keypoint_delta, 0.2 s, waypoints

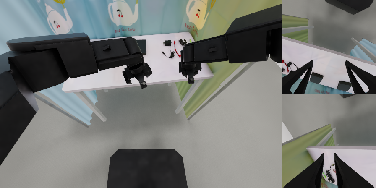R 265 502 413, 33 94 5, -94 32 13, 26. L -20 486 380, 10 98 14, -93 14 -35, 88. Base. Camera 587, -1 86 51, 100 2 0

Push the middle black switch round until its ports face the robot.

R499500499497501503506498501 L500500499506500502497501499 B519506497
